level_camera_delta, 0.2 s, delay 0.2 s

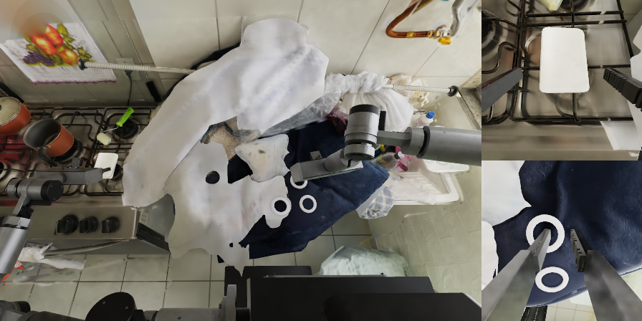R 218 672 304, -2 96 28, 98 -3 18, 24. L -559 792 382, -2 82 57, 100 3 0, 92. Camera 893, 0 88 47, 100 0 0

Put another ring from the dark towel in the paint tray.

R500511501500500500500 L500500500500500500501
